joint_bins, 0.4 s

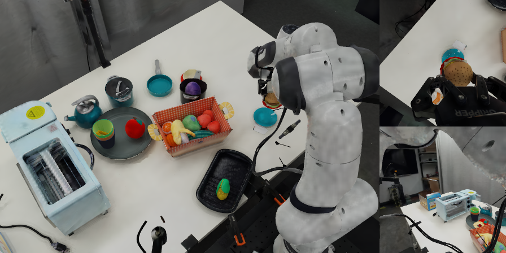R joints -21 22 -20 -123 14 144 -9, 431 -367 128, 0 0 -100, 65 76 0, 63. Camera -29 460 1233, 43 -37 -83, -66 -75 0

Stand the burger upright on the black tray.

128 128 128 128 128 128 128 69
